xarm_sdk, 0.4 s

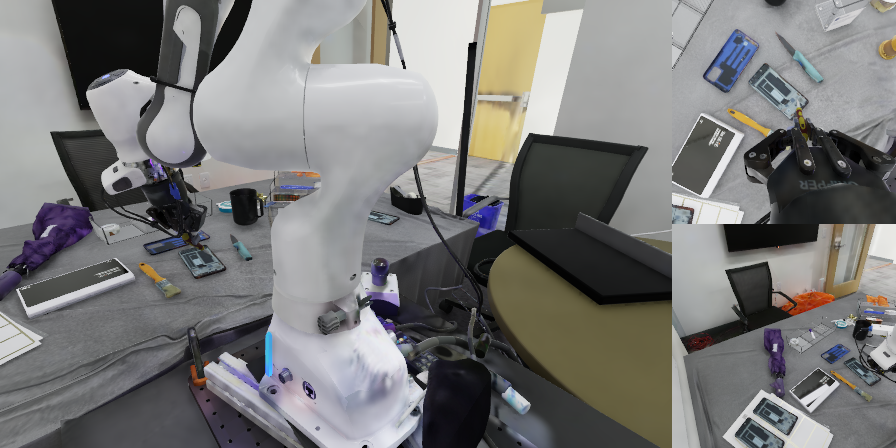R 430 36 109, 17 -28 -94, -80 -60 4, 18. Camera -315 224 433, 72 -58 -38, -63 -78 0
arm.set_servo_cartesian([429.7, 36.2, 109.0, 177.8, -19.2, -52.5])
arm.set_gripper_position(171)

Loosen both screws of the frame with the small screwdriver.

arm.set_servo_cartesian([368.4, 33.0, 83.5, 179.5, -48.5, -78.0])
arm.set_gripper_position(1)
